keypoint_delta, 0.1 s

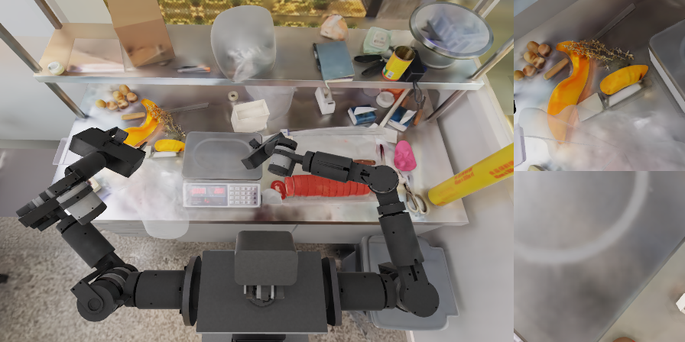R 5 930 492, -32 88 35, 74 1 67, 86. L -378 712 428, 2 66 75, 87 35 -34, 86. Camera 1098, 2 91 41, 100 -2 0

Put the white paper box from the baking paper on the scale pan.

R536499526507500533534500496
